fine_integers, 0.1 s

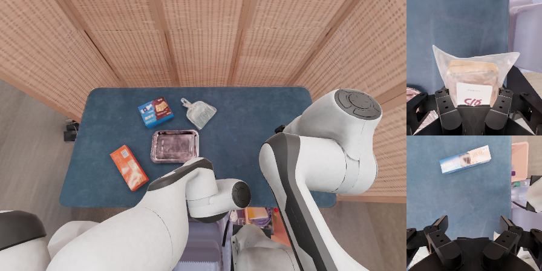R 330 -242 305, -2 0 -100, -100 -1 2, 85. L 188 -15 74, 1 32 -95, -100 2 -1, 62. Camera 167 -15 861, 34 5 -94, 12 -99 0
32968,-24177,30457,22255,-22019,-227,8496,18758,-1520,7367,-20192,20676,3198,6216

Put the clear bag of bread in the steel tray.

32968,-24177,30457,22255,-22019,-228,8496,18823,-1390,7793,-20265,20714,3285,6200
